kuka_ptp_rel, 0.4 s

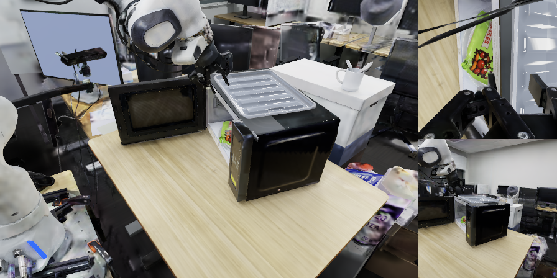R joints -21 -8 20 -136 19 157 93, 598 -7 295, 48 5 -87, 84 -31 45, 44. Camera 139 -591 624, 47 66 -58, 81 -58 0

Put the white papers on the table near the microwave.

PTP_REL {A1 0.13, A2 3.98, A3 -0.96, A4 3.22, A5 1.19, A6 -2.12, A7 -1.73}
GRIP(37.9)
